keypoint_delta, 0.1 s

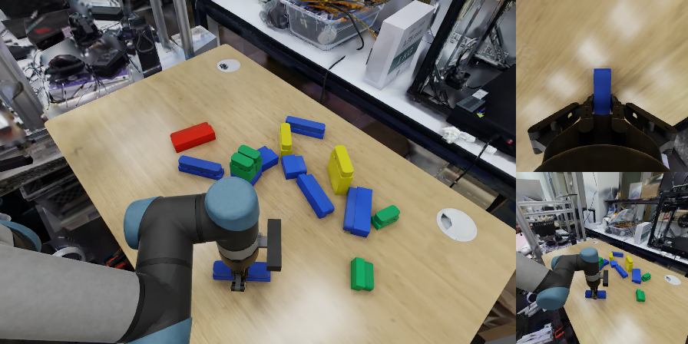R -35 649 230, 0 100 0, -4 0 -100, 29. Camera 671, 0 79 61, 100 0 0

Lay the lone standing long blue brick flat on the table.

R500500500499499471501499529
